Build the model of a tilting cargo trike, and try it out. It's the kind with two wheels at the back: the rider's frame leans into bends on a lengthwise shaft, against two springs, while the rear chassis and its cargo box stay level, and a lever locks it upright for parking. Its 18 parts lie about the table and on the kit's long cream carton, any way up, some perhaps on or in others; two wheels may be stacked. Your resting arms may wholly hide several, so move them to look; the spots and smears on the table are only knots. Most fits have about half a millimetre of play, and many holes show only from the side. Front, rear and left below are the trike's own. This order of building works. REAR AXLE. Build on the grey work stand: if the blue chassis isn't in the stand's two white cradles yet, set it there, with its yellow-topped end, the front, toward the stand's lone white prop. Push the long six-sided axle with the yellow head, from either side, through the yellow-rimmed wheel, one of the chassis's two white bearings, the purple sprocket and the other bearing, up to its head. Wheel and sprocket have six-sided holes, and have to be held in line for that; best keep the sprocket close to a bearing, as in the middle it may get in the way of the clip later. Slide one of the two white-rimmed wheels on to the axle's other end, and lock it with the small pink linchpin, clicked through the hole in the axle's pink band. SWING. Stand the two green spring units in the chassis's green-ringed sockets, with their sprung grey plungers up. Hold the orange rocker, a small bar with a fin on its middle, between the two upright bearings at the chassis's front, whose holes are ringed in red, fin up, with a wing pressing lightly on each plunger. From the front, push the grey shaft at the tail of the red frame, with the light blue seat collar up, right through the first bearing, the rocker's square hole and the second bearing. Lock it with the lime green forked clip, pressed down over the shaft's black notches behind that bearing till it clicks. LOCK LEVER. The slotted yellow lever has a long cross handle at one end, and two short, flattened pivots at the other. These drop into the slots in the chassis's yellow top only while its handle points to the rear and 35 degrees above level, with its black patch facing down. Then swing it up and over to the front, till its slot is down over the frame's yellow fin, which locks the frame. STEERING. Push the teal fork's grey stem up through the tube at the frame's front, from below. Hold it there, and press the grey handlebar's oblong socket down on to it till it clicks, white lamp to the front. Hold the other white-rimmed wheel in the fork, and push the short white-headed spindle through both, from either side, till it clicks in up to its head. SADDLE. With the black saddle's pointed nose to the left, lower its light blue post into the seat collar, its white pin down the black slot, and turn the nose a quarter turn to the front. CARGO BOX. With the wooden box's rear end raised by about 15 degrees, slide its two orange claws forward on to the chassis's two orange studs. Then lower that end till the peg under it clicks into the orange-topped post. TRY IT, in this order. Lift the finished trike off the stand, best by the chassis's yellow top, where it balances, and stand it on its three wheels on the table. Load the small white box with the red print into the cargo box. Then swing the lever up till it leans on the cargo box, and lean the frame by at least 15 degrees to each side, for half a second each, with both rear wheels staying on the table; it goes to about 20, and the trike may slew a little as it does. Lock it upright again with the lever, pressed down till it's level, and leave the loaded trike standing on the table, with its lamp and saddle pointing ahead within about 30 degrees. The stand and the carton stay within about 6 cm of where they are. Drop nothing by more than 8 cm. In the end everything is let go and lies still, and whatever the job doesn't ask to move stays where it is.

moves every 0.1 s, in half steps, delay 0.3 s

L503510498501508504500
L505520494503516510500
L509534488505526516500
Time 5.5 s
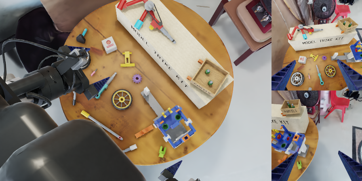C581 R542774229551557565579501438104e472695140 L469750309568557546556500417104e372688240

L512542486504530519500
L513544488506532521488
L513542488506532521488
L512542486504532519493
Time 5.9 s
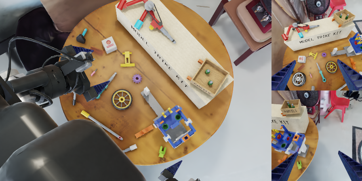C581 R542774229551557565579501438104e472695140 L471757307568563537541508409104e370690250

L512542486504532519500
L510544487506532521500
L512542486506532521500
L512542486506532521500
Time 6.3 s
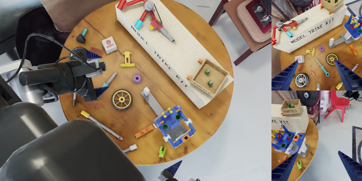C581 R542774229551557565579501438104e472695140 L473764305566571525521515403092e370693263

L513542488506534521500
L512544489506532521500
L512544489507532520500
L509544486504532519500
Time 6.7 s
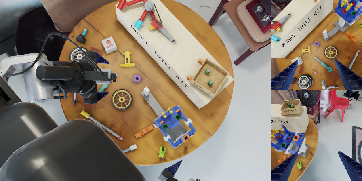C581 R542774229551557565579501438104e472695140 L475774301558581512491521403092e375697278

L509542488504532519500
L510542490506532521500
L510544490506532521500
L512544489506532521500
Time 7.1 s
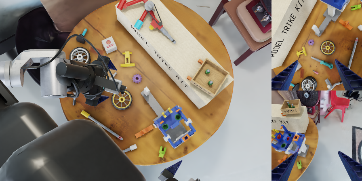C581 R542774229551557565579501438104e472695140 L477783298548588503466521408092e384701289

L510542487506532521500
L512542486506532521500
L510542487506532521500
L510542487504530519500
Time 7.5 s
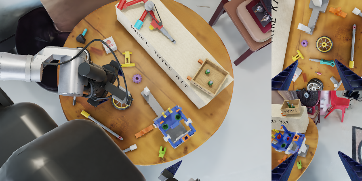C581 R542774229551557565579501438104e472695140 L479792296533594497442518420092e396704296

L510544490506530521500
L509544488506530521500
L510540490506528518500
L504528495504520512500
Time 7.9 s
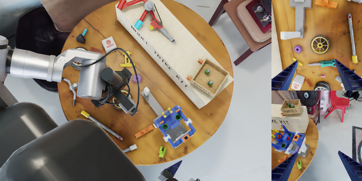C581 R542774229551557565579501438104e472695140 L481801294518598495424511436092e409707299

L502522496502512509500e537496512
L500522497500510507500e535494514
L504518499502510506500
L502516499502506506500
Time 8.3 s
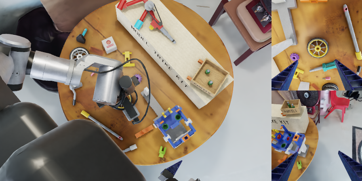C581 R542774229551557565579501438104e472695140 L482807292508600495414504449092e419709299

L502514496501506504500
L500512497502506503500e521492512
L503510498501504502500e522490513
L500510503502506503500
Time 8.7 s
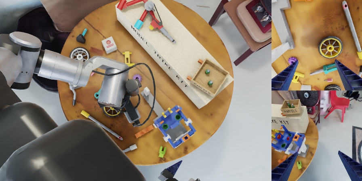C581 R542774229551557565579501438104e472695140 L483810291504600496412502453092e424708300

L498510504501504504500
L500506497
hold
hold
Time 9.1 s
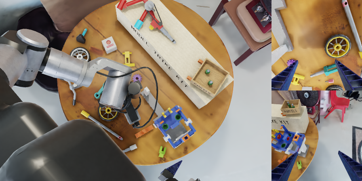C581 R542774229551557565579501438104e472695140 L483813291502600497410500456092e428708301

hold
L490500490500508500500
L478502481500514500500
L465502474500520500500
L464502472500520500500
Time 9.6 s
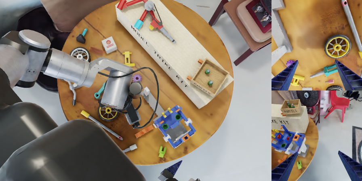C581 R542774229551557565579501438104e472695140 L482813290501600497409500458092e428708301

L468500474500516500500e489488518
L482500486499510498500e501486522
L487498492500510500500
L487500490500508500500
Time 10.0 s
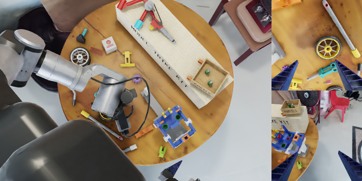C581 R542774229551557565579501438104e472695140 L476813286501600497405500469092e424708302

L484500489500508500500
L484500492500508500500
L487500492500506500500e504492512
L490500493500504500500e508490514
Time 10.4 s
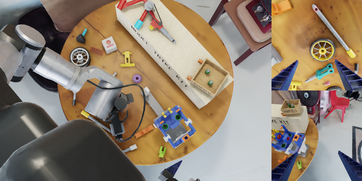C581 R542774229551557565579501438104e472695140 L473813283501600497403500476092e424706305

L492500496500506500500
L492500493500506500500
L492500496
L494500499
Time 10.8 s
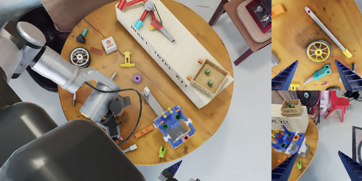C581 R542774229551557565579501438104e472695140 L471814281501600496402500479092e424705306

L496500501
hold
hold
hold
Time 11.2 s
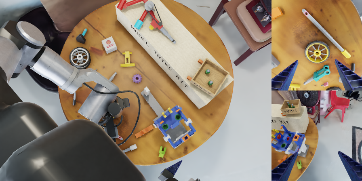C581 R542774229551557565579501438104e472695140 L470814281501600496402500481092e424705306

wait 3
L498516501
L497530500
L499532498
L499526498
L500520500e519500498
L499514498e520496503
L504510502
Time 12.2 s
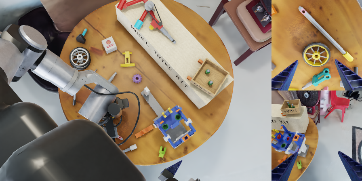C581 R542774229551557565579501438104e472695140 L470818281501600497402500481092e425706304

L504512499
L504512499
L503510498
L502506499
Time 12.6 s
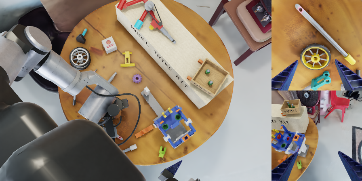C581 R542774229551557565579501438104e472695140 L470822281501600497402500481092e427706304

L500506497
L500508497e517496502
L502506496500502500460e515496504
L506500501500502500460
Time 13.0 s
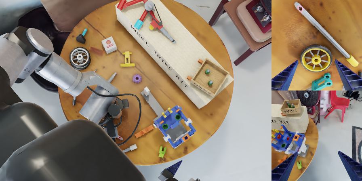C581 R542774229551557565579501438104e472695140 L470823281501600497402500481092e428707303

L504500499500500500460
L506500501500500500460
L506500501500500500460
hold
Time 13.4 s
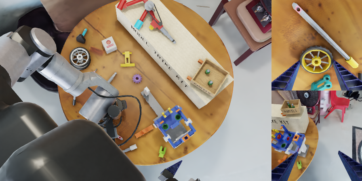C581 R542774229551557565579501438104e472695140 L469824281500600496402499481080e430706303

hold
hold
hold
R492490513502490499500 L506472501497498500490
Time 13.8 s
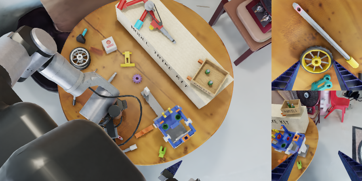C581 R542774229551557565579501438104e474695139 L470824281500600497402499481080e430705304

R485478526504482499500 L511446502
R483470538506478498488 L529436506490492500490
R480468540506476498488 L541438501482486503490
R480468537504476499493 L545440513484484505490
R480468540506474501500 L547444512482482503490
R478466544507472500500 L550444513481480504490
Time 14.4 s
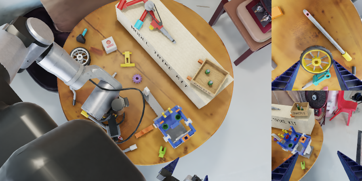C581 R539770234542555572586501448096e480693135 L472814281499600491403496477080e429702309

R480470537506476498500 L544452512484484505490
R479470536506476498500 L545454516485484504490e527470522
R477466540504474499500 L545450516481482504490e528470521
R482468536504476499500 L542456519485484504490
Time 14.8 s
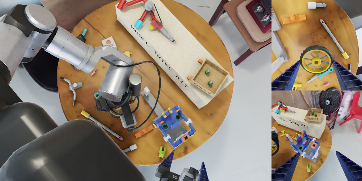C581 R535764241528552580594503465093e495692131 L481803282497597476407489466080e433697314

R480468537506476498500 L542456516485482504490
R477468540507474500500 L544448512481482504490
R479470536506476501500 L544454512484484505490
R477468540506472498500 L543452507481482504490
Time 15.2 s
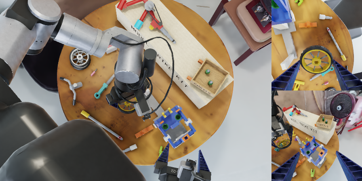C581 R531757249513549586599503484093e511689131 L490792284497593462413479455080e439692317

R472460549506466498500 L548440504475476506490
R471456554508464497500 L551436504475474506490
R469456556508464497500 L546438498475474506490
R470472560506468498500 L535446494475476506490
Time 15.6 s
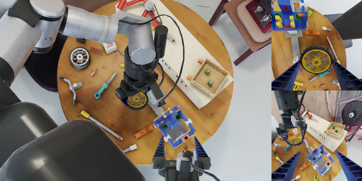C581 R527751256497546589600503502093e526685135 L497783285499587450420469449080e442690318

R473486563505474496500 L531448492475478506490
R481496544503484498500 L522466493484484505490
R492498519502492499500 L523464490484482505490
L523452480475478506490
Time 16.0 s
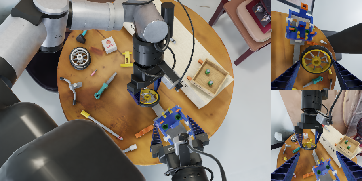C581 R520744268477541588597501525093e545680148 L505771285505576435432455442080e446688318

L524446479472476506490e494514492
L523448480473476508490e488518491
L516468485482484503490
L513472488484486502490
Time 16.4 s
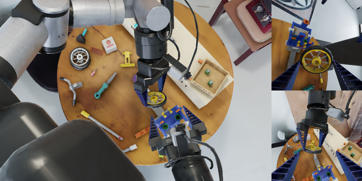C581 R518743272472541587595500530093e550679154 L511761282513564424444442441080e447688317

L514468485481484504490
L514466489482486503490
L507480492491492502490
L505484494494494502490
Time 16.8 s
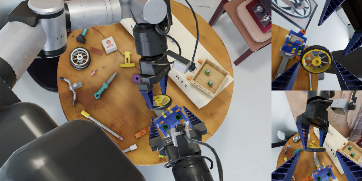C581 R518743272472541587595500530093e550679154 L513754279520555419453433443080e445690316

L508482494491492502490
L508482494491492502490
L505486496493494500490
L505488496494494499490
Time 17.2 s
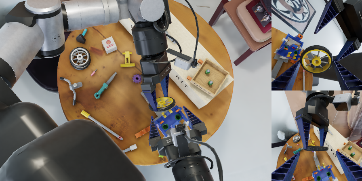C581 R518743272472541587595500530093e550679154 L515750277524549416459427445080e443691316

L505488496494494502490
L505488496494496502490
L506488495494496499490
L505490496494496499490
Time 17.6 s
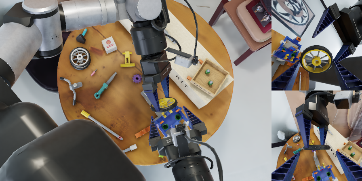C581 R518743272472541587595500530093e550679154 L516747276528546415462424447080e442692316

L502494496
hold
hold
hold
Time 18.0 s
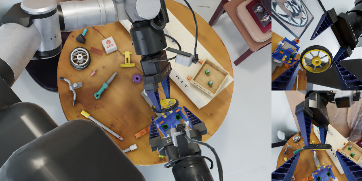C581 R518743272472541587595500530093e550680154 L517746276529543415463423448080e441692316

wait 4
R497504510
R493508518
R492508519501500502500
R496506515
R498504511
R496504511
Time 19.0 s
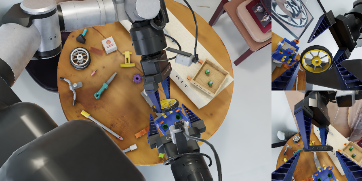C581 R518744275472541587595501530093e550682156 L517746275529543415463423448080e441692316

R494504509
R496504511
R498504511
R499504508
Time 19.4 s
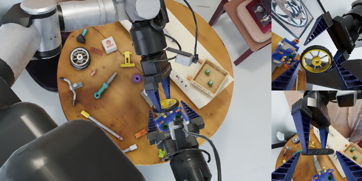C581 R517745277472540587595501530093e549683158 L517746275529543415463423448080e441692316

R498502504502500499460
R498502501502500499460
R500500500500500500460
R500500500500500500460
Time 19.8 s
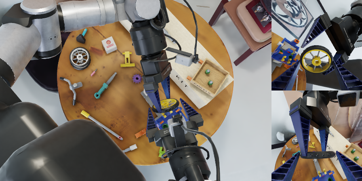C581 R517746278472540587595500530080e549685159 L517746276530543415463423448080e441692316

R500500500500500500460
hold
hold
hold
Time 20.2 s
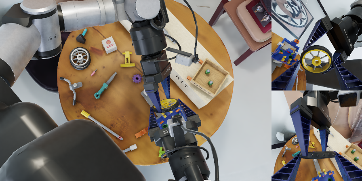C581 R517746278472540587595500530080e549685159 L517746276530543415463423448080e441692316

hold
L500500500500500500514
L500500500500500500509
L500500500501500502507
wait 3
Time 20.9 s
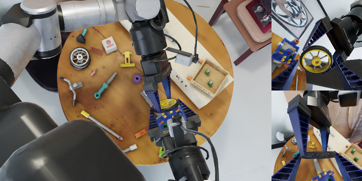C581 R517746278472540587595500530080e549685159 L517745275530543415464422449089e441692316

L497496512
L494492519
L494490522
L496490518
L498492514
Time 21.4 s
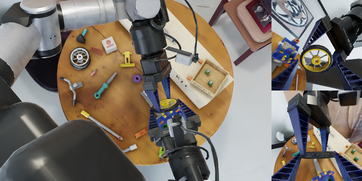C581 R517746278472540587595500530080e549685159 L516745277529544415464423448089e441691317

L498492511
L497492510
L498494511
L498494511
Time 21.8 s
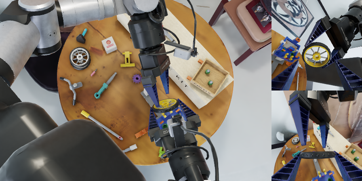C581 R517746278472540587595500530080e549685159 L516744280529544415464423448089e441690318

L499494508
L500496503
hold
hold
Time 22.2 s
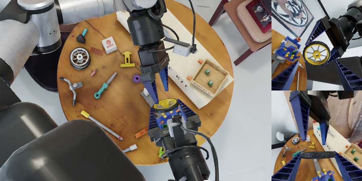C581 R517746278472540587595500530080e549685159 L515743282529544415464423448089e441690319

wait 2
L482518499508502501500
L462540499517506502500
L446552495522508503460
L447552493522508503460
L446552491522508503460
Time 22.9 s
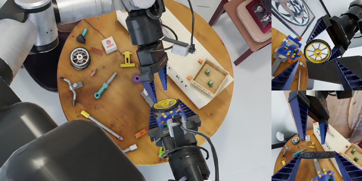C581 R517746278472540587595500530080e549685159 L513745282528547417463425445089e438690319

L467530492514506502473
L465530494514506502485
L458544497520506503495
L444554492522508503500
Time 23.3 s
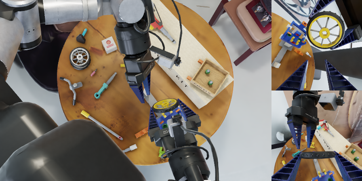C581 R517746278472540587595500530080e549685159 L502755281523561424462434435033e428690321

L467530492513506500500
L467530492512506503500
L458544497520506503500
L444552492522508503500e464508492
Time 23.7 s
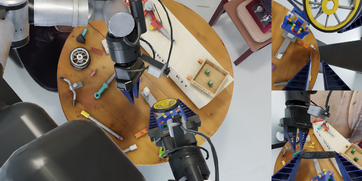C581 R517746278472540587595500530080e549685159 L494764281519571432460442429029e422690321

L465530494512506503500e478508491
L468528491511506502500
L459542496521506502500
L443552491522508503500
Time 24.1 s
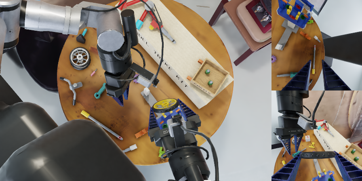C581 R517746278472540587595500530080e549685159 L486772281515579441458451424029e417690321

L468528491511506502500
L467530492512506503500
L458542497520506503500
L442552489521508504500
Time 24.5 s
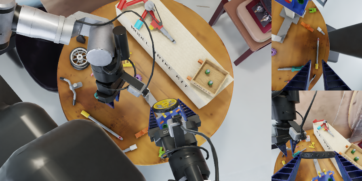C581 R517746278472540587595500530080e549685159 L479779280512586451456461419029e413691320

L467530492512506503500
L467528490511506502500
L459542496518506501500
L442552486521508504500
